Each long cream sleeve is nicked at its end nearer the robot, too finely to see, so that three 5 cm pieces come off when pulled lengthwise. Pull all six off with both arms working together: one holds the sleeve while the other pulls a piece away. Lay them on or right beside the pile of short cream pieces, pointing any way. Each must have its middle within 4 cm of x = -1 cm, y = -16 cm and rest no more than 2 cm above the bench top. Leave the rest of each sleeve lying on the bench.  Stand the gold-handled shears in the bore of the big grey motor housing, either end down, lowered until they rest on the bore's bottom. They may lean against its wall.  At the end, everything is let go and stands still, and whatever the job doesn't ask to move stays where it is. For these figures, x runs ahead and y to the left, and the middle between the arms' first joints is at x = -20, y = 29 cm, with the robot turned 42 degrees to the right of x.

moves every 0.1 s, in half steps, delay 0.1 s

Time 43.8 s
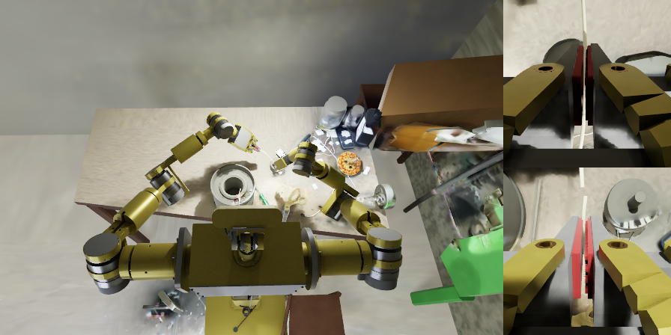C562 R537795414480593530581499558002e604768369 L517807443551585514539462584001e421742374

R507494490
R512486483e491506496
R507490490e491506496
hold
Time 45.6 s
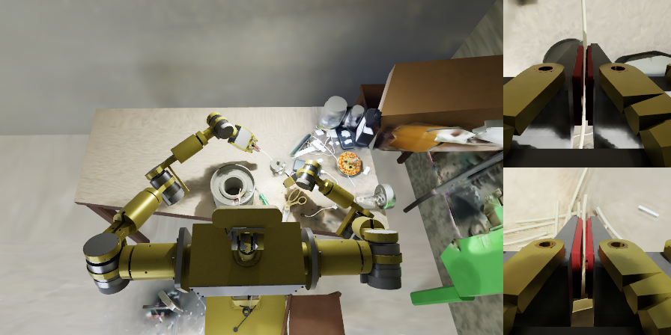C562 R553837409485596522581500558002e622785351 L517807443551585514539462584001e421742374

R500498500500500500529
R488474502500500500524
R477452503500500500506e481474535
R461430509e466464549
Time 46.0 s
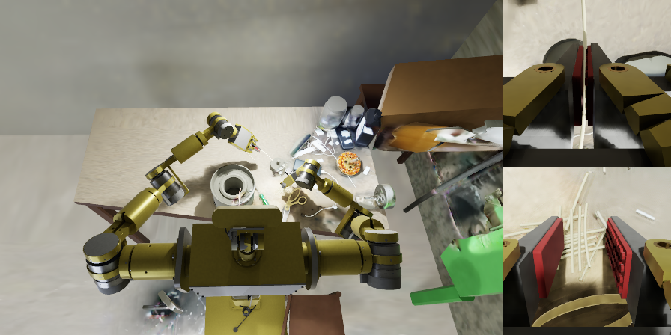C562 R552834410485597522582499558029e620783353 L517807443551585514539462584001e421742374

R457416510
R449406513
R447404516
R446408529
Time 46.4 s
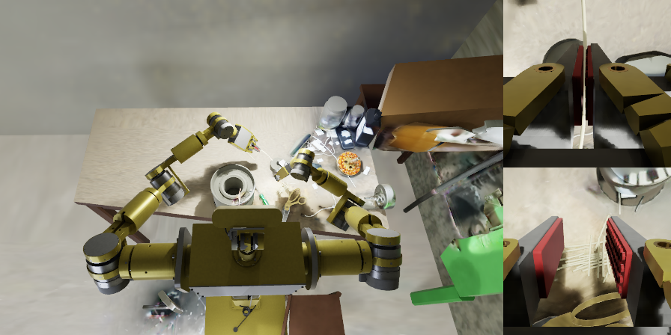C562 R543816412485596522581499558029e610775364 L517807443551585514539462584001e421742374

R446412540
R452426545
R457438549
R469456541
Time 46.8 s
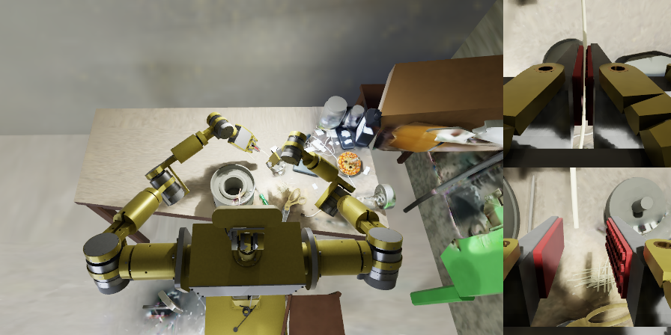C562 R533800420485596522581499558029e599762373 L517807443551585514539462584001e421742374

R478468530e496446524
R489484515e506464516
R502494505
R500500500
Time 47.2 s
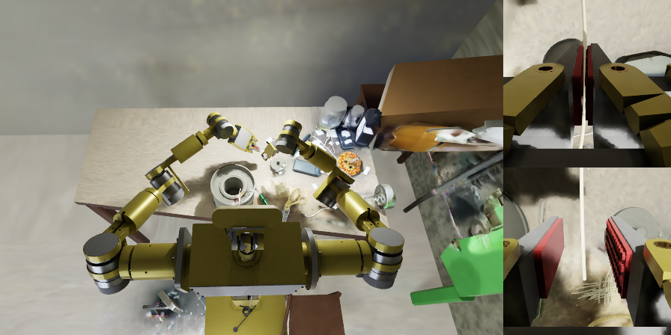C562 R528794425484596522581500558029e596753377 L517807443551585514539462584001e421742374

hold
hold
R500500500500500500471
R499500497500500500471
R498500499500500500483
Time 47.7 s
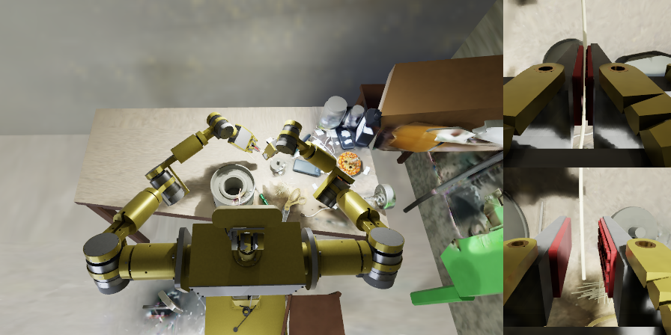C562 R528794425484596522581500558010e596753377 L517807443551585514539462584001e421742374

Re507492505
R503498497e511492505
R507496494
R505498493
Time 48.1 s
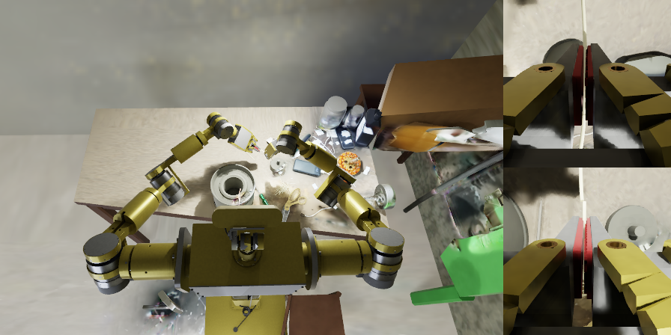C562 R529794425485596522581500558001e597752377 L517807443552585514539462584001e421742374

R503498493
R503498493
R502498494
R505492489
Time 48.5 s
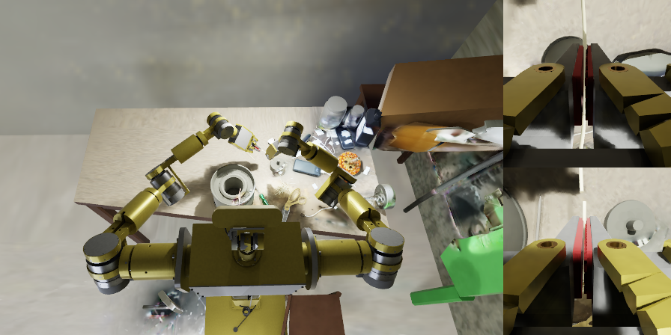C562 R530793424485596522581499558001e598753377 L518806443552584514539462584001e422742374

R509486484
R507492490
R501498498
hold
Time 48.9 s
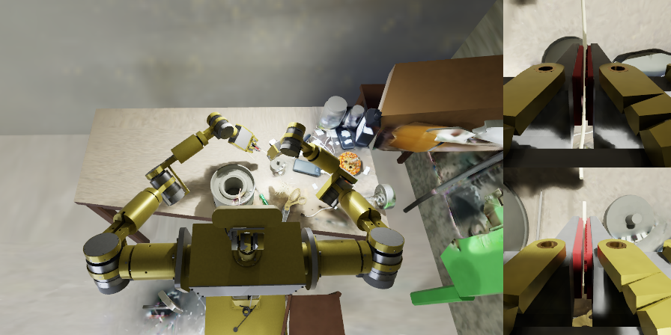C562 R531792422485596522581499558001e599754377 L517806443552584514539462584001e422742374

hold
R509522499e513514495
R535578500500502500500e545554476
R567640492500504500500e580596450
R589674471e608614422
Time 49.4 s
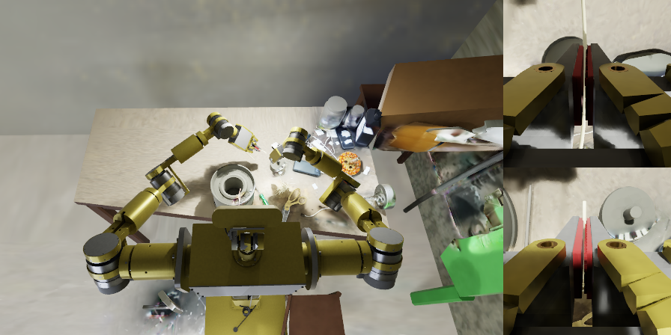C562 R536803422484596523582500557001e606760373 L517806443552584514539462584001e422742374

R595676447e612604407
R582646435497498497500e596578409
R553592449e562544437
R521536476e526516474
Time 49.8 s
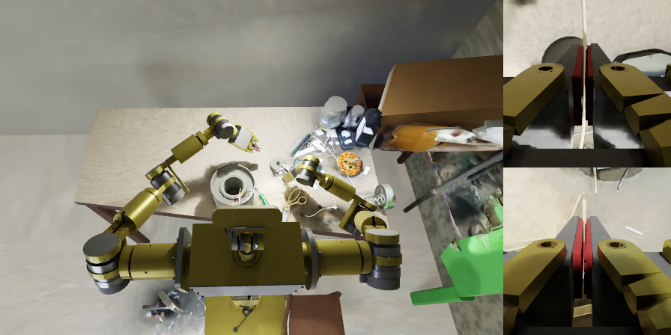C562 R553834412486596522582499557001e625779357 L517806443552584514539462584001e422742374

R505508493
hold
hold
hold
R498500499500498500529
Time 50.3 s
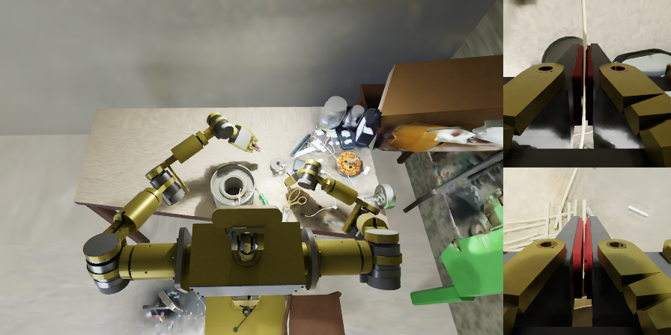C562 R555837410486597522582499557001e627780355 L517806443552584514539462584001e422742374

R500500500500498500529
R486482507500500500524
R470466515500500500507
R453450523
